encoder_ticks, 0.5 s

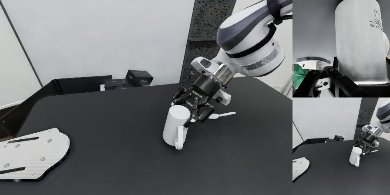R joints -26 51 39 -102 25 130 -121, 572 254 112, -25 72 -65, -95 -31 1, 72. Camera 271 448 463, 76 -21 -61, -25 -97 2
1755,2632,2495,885,2327,3523,667,72

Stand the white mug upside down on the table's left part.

1760,2651,2490,898,2323,3526,659,31
